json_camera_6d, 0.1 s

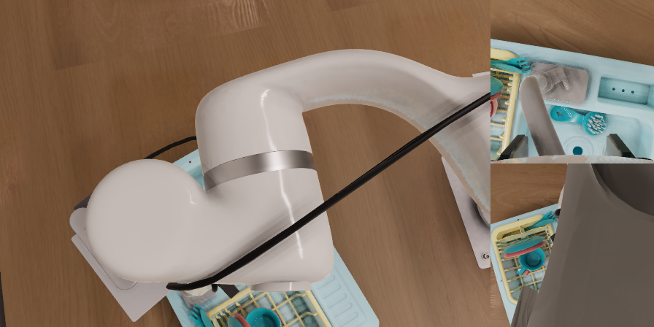R -59 101 552, 1 23 97, -65 -74 18, 54. Camera 832, 0 -23 -97
{"arm": {"position": [-0.059, 0.101, 0.552], "rotation": [-0.760, 0.633, -0.145, -0.650, -0.738, 0.185], "gripper": 0.054}}

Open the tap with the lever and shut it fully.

{"arm": {"position": [-0.056, 0.099, 0.539], "rotation": [-0.761, 0.632, -0.150, -0.649, -0.739, 0.181], "gripper": 0.054}}
